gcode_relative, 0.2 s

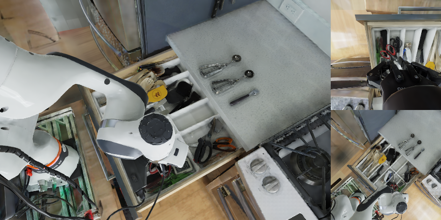R 346 -162 35, -1 8 -100, -4 100 8, 27. Camera 299 -345 783, 18 41 -89, 92 -39 1

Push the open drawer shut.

G91 G1 X-20.6 Y-5.4 Z-1.5 A0.6 B0.2 C0.0 S27.3
